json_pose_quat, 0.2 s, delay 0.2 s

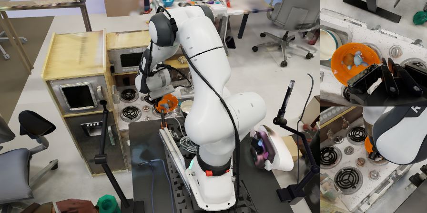R 512 168 174, -5 -3 -100, -38 93 -1, 12. Camera -404 236 1169, 67 -7 -74, -10 -99 0
{"arm": {"position": [0.512, 0.168, 0.174], "rotation": [0.026, 0.192, -0.981, 0.013], "gripper": 0.012}}

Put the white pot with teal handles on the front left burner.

{"arm": {"position": [0.523, 0.116, 0.181], "rotation": [0.006, 0.158, -0.987, -0.005]}}
